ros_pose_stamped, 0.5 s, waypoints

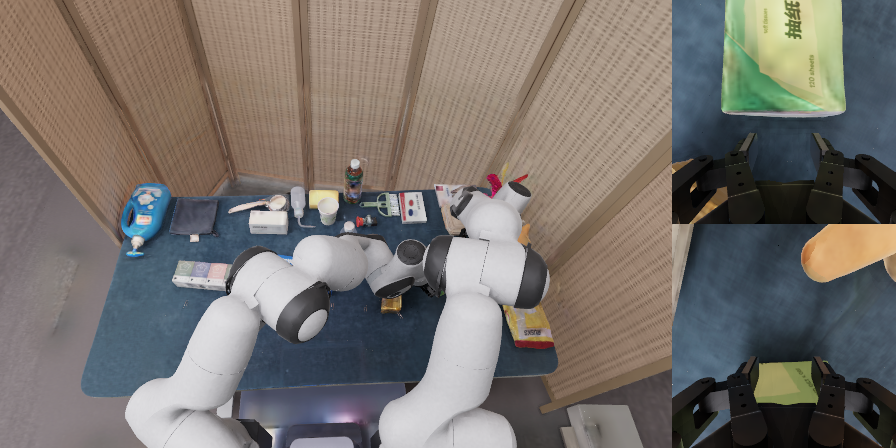R 555 -482 48, -12 18 -98, -86 -51 1, 48. L 460 -323 45, 18 -30 -94, -86 -51 0, 48. Camera -89 -22 1199, 56 -2 -83, 0 -100 2
right_pose: {position: {x: 0.5552, y: -0.4816, z: 0.0483}, orientation: {x: -0.863, y: 0.493, z: 0.099, w: 0.048}}
right_gripper: {position: 0.0482}
left_pose: {position: {x: 0.4601, y: -0.3233, z: 0.0446}, orientation: {x: 0.854, y: -0.489, z: 0.156, w: 0.087}}
left_gripper: {position: 0.0483}

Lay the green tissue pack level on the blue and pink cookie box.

right_pose: {position: {x: 0.5436, y: -0.4601, z: 0.0443}, orientation: {x: -0.865, y: 0.491, z: 0.091, w: 0.049}}
right_gripper: {position: 0.0481}
left_pose: {position: {x: 0.4777, y: -0.3523, z: 0.0380}, orientation: {x: 0.853, y: -0.488, z: 0.160, w: 0.091}}
